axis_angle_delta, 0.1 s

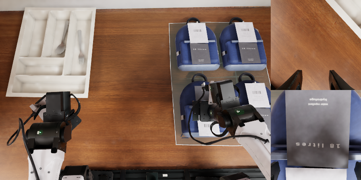R 269 -185 104, 33 1 -94, 6 -100 1, 91. L 185 313 169, 27 30 -91, 75 -66 1, 33. Camera 59 55 896, 32 3 -95, 5 -100 -2

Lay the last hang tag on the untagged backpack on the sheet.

right position: -0.2 0.0 0.5; rotation: 0.31 -0.95 -0.01 0.2; gripper: 9.2
left position: 0.0 0.0 0.0; gripper: 3.2
